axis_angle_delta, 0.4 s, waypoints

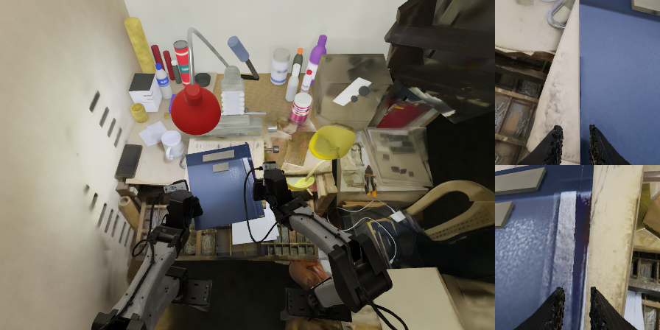R 367 -4 32, 70 39 -59, 32 -92 -22, 20. L 280 236 20, 77 12 -63, 31 -93 19, 21. Camera -92 11 854, 54 3 -84, 9 -100 2

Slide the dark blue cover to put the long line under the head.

right position: 0.4 0.3 0.1; rotation: 0.49 -0.73 -0.47 2.1
left position: 0.5 0.1 1.2; rotation: -0.06 -0.96 0.28 4.0; gripper: 2.0
